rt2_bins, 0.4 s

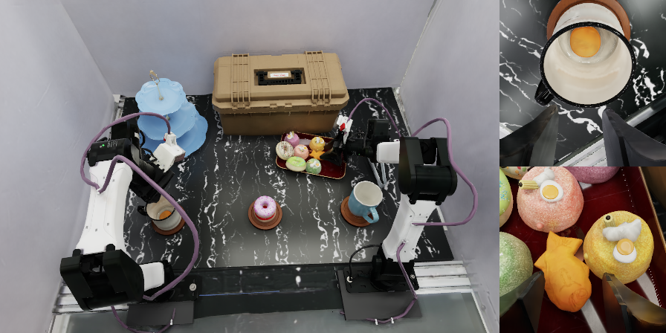R 427 -217 40, 42 83 -37, 90 -44 2, 42. L 222 315 181, 23 -19 -95, -70 -71 -3, 32. Camera -163 50 934, 52 0 -86, -4 -100 -2

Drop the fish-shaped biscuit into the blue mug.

0 128 128 128 128 128 128 135 128 128 128 128 128 128 168
